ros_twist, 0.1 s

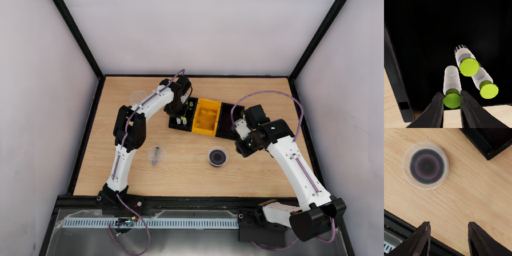R 227 -183 208, 19 17 -97, 64 -77 -1, 35. L 426 109 77, 10 -3 -99, -22 -98 1, 15. Camera -133 -22 968, 49 5 -87, 11 -99 0

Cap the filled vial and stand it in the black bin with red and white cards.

right_twist: {linear: {x: 0.000, y: 0.000, z: 0.000}, angular: {x: 0.00, y: 0.00, z: 0.00}}
right_gripper: {position: 0.036}
left_twist: {linear: {x: -0.002, y: -0.001, z: -0.004}, angular: {x: 0.00, y: 0.00, z: 0.00}}
left_gripper: {position: 0.000}
